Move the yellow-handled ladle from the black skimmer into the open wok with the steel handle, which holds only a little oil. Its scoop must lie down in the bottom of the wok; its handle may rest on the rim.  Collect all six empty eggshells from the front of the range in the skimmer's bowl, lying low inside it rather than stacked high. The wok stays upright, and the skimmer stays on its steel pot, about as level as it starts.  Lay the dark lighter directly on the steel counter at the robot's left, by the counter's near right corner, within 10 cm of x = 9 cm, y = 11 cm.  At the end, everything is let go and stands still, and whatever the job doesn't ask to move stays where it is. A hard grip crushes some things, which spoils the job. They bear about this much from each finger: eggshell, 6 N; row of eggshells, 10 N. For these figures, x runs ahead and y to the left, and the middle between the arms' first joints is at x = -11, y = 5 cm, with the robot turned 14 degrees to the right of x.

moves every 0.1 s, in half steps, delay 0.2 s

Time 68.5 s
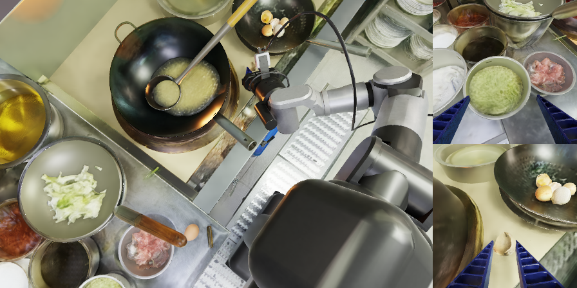C578 R531737367476555580596502528034e606666311 L430704171458558569585500552104e523651107

R500498497
hold
hold
hold
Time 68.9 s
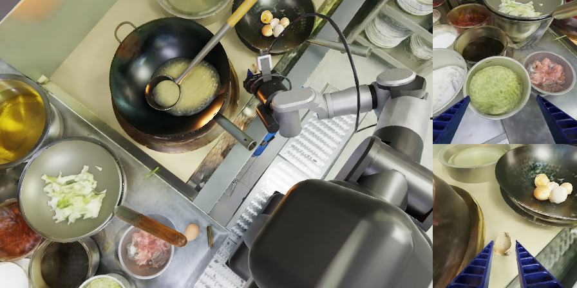C578 R532735365475555580596502528034e608666311 L430704171458558569585500552104e523651107

R508484509500502494500
R516466521498502489500
R525442550490500485500
R536430569484500482500
R539444594483496486500
R538476602477492491500
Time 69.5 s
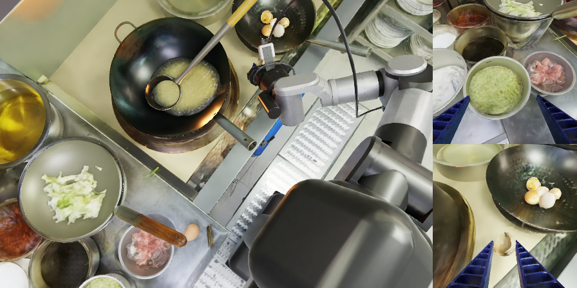C578 R537729371482563576596494527034e609657315 L430704171458558569585500552104e523651107

R534510595473492497500
R520532578470492502500
R519548555473494505500
R515548548479494510500
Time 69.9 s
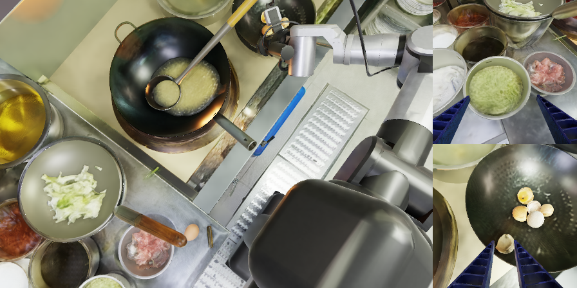C578 R543728388480578560593496536032e608641321 L430704171458558569585500552104e523651107

R513552531482494510500
R500500500500500500500
R500500500500500500500
R492510499495494504500
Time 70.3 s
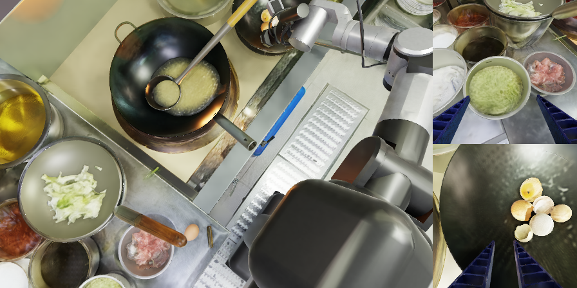C578 R546736395474584547591505541032e604645323 L430704171458558569585500552104e523651107

R511510506
hold
hold
hold
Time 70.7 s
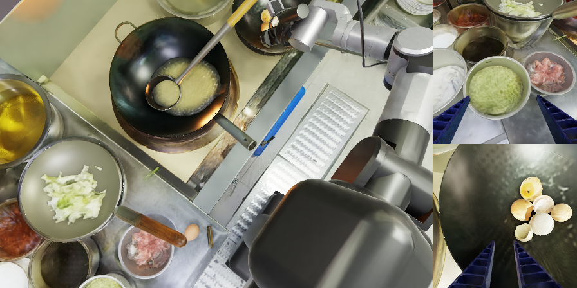C578 R545737394472584546591507542032e604644323 L430704171458558569585500552104e523651107

hold
R503490500
R506480500
R509444495499498498512
R514414485497498497512
R511398480499498496516
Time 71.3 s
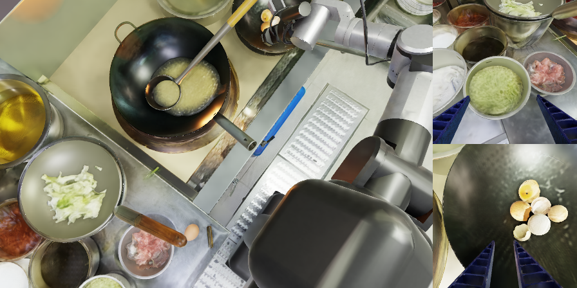C578 R546733394473584546591507542034e605640323 L430704171458558569585500552104e523651107

R511402470496498493511
R506428474496498495512
R504456483497500497507
R505484490
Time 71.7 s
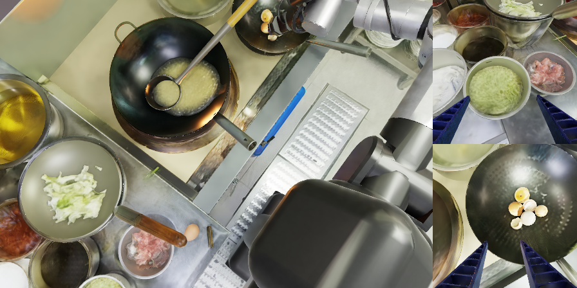C578 R548713390475586544590505542054e608623322 L430704171458558569585500552104e523651107

R500494497
hold
hold
hold
